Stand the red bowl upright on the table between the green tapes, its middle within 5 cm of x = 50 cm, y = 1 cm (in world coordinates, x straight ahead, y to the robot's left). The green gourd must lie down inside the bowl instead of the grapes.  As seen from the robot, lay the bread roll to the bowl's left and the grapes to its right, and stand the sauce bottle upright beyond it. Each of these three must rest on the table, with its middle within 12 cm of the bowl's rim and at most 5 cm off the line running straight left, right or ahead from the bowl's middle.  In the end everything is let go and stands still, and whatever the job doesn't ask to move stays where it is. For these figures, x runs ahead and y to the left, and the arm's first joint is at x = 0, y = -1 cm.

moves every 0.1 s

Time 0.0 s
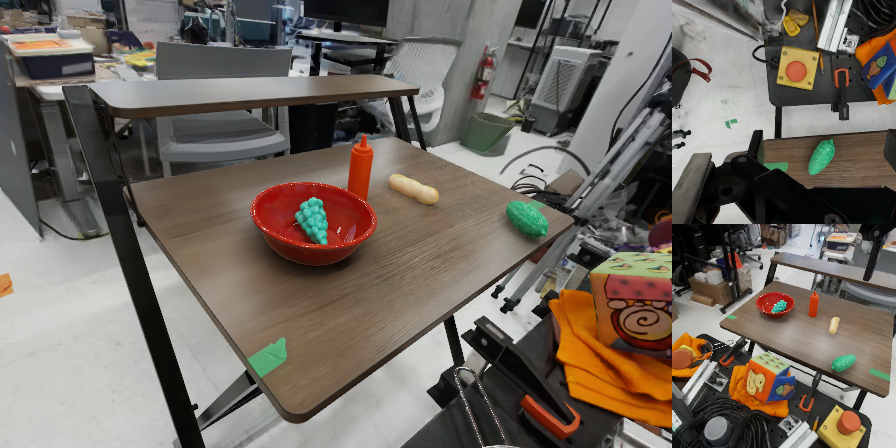C531 R617486349511599496418507443088e640394239

R487508501499501502460
R475517503498502504460
R463525504497503506460
R468521504498503505463
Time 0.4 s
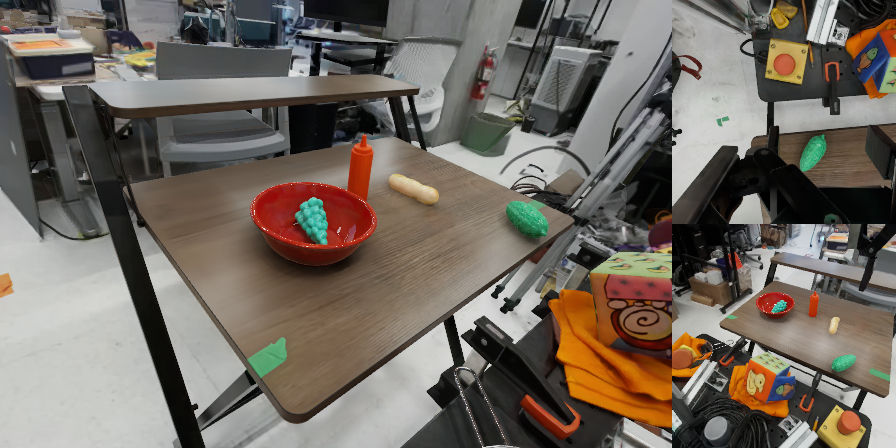C531 R613489349508600495417504444066e640393241

R466522505497503505471
R464522505497504505481
R458525506497504507490
R467519504498504505500
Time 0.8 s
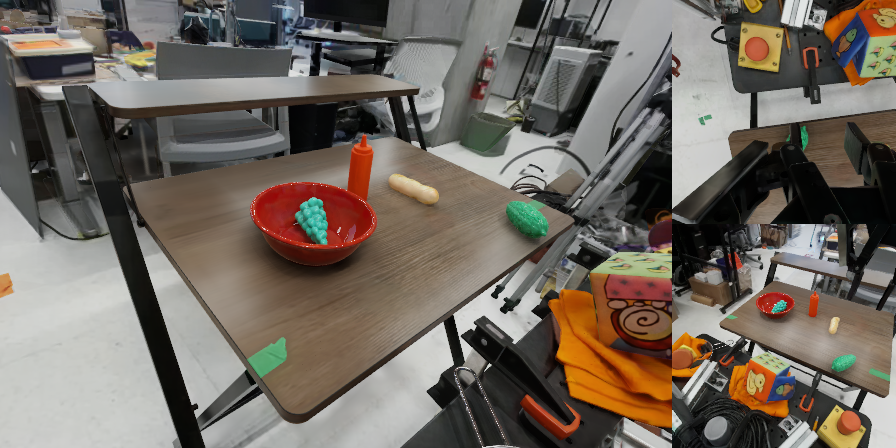C531 R603496351502600492416498446037e637391248

R466521505498504505500
R464522505498504505500
R458525505497504507500
R468519504497503505500
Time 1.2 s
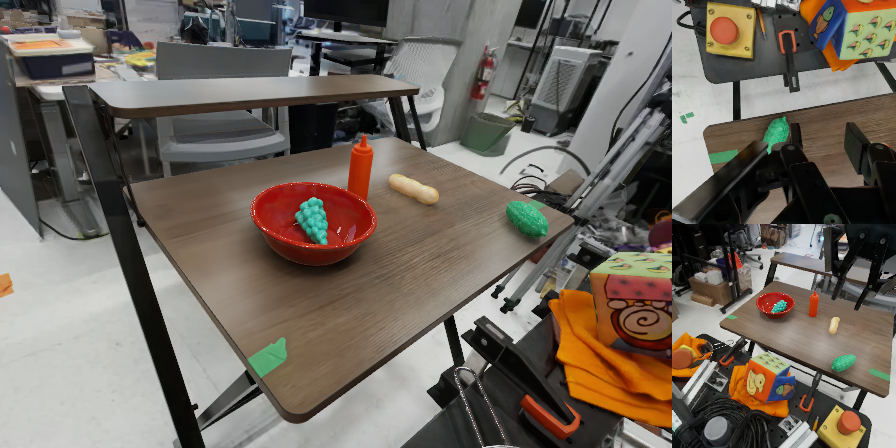C531 R593503352497599490415492448037e634390255

R467521504497504505500
R464521506497504505500
R458523507497504507500
R467518507498503505500
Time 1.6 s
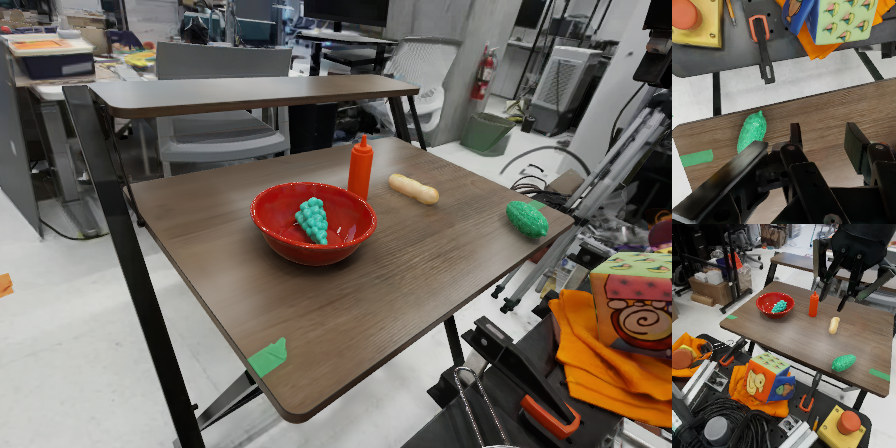C531 R585508352492599489414487451037e631389261

R465519508498503505500
R463520509498504505500
R457523509497504506500
R466518508498503505500
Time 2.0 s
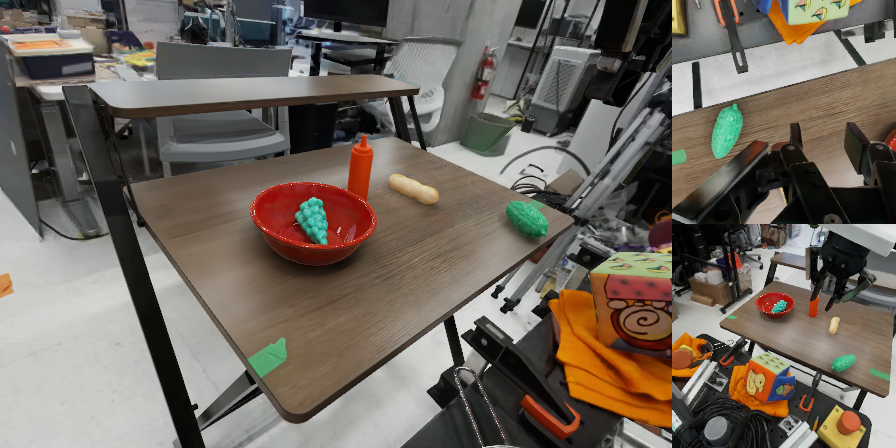C531 R576514353486598487413482454037e626389267

R465520509498502505500
R463522510498502506500
R458524510498502507500
R467519508498501505500
